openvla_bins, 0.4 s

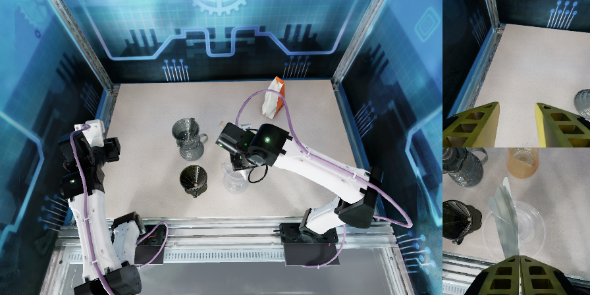R 70 38 772, -7 12 99, 98 -16 9, 0. L -373 -16 791, -14 -42 90, 98 -17 7, 35. Camera 941, -2 -49 -87

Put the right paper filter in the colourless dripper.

128 128 127 128 128 129 0 128 128 128 128 128 128 99
